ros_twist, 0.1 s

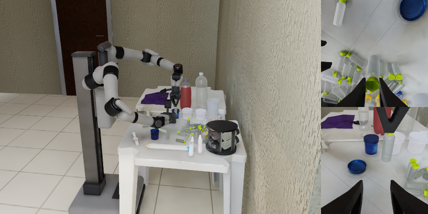R 419 5 125, 14 97 -20, 99 -14 5, 34. L 447 82 177, 1 -1 -100, 18 98 -1, 16. Camera 515 -1759 832, -9 94 -34, 100 9 0

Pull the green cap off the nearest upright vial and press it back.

right_twist: {linear: {x: 0.011, y: 0.023, z: 0.000}, angular: {x: 0.18, y: 0.05, z: -0.04}}
right_gripper: {position: 0.037}
left_twist: {linear: {x: 0.002, y: 0.005, z: 0.000}, angular: {x: 0.00, y: 0.00, z: 0.00}}
left_gripper: {position: 0.009}
